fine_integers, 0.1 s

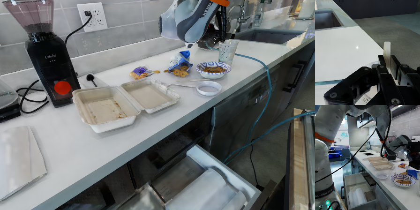R 424 -350 140, -61 -76 -23, -78 62 2, 10. Camera 239 466 301, 52 -65 -56, -81 -58 -8
42422,-35046,13997,8151,-16617,6222,1031

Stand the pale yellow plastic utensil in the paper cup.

42373,-35826,13909,7929,-16658,6345,13
